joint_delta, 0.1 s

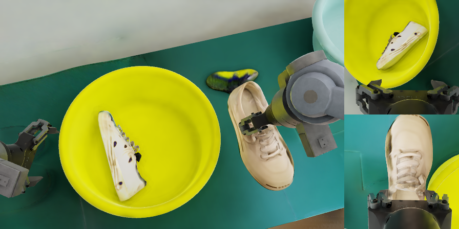R joints -103 -31 66 123 -35 41 -41, 412 -231 200, 26 7 -96, -31 95 -1, 75. L joints 129 4 -100 -133 -4 18 63, 370 231 213, 34 -23 -91, -81 42 -41, 103. Camera 106 -12 943, 42 -3 -91, -8 -100 0

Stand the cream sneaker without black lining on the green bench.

R504523485503471505510460 L500541501502516497511500
